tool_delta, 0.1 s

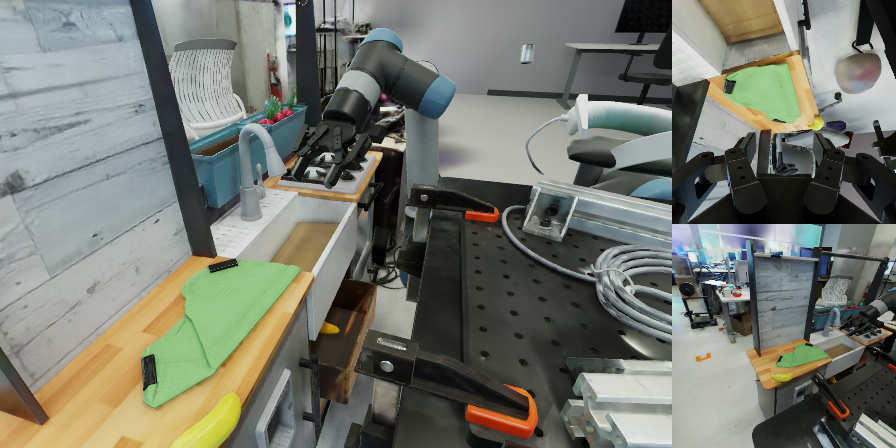R -37 222 564, -43 64 -64, 82 -2 -57, 58. Camera 752, 0 49 87, 100 0 0

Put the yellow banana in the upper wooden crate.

R450531590488508492501
